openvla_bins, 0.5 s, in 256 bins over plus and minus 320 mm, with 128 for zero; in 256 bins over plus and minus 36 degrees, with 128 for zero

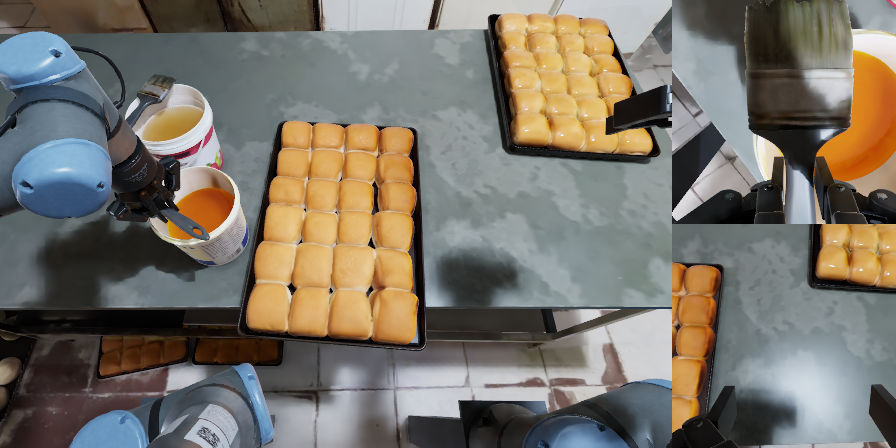R 382 -120 431, 3 -2 100, 100 1 -3, 88. L -308 -24 634, 1 47 88, 55 -74 39, 22. Camera 753, -2 -47 -88

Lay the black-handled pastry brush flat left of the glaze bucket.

128 128 128 128 128 128 255 92 128 133 128 146 161 0
